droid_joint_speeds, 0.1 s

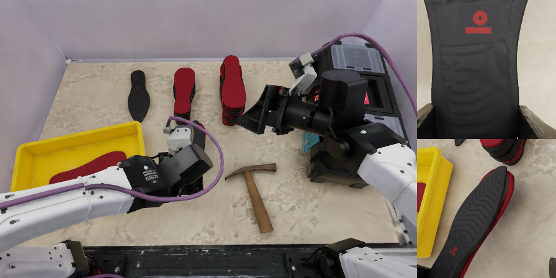R joints 15 70 51 -10 -31 23, 315 -117 228, 59 69 -42, 42 -70 -58, 90. L joints -59 86 54 -32 -25 -53, 211 47 92, 56 -12 -82, -3 -99 13, 50. Camera 0 -7 694, 49 -1 -87, -1 -100 0

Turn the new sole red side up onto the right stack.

[0.00, 0.00, 0.00, 0.00, 0.00, 0.00, 0.00, 0.31, -0.05, 0.12, 0.18, 0.43, 0.12, 0.88]
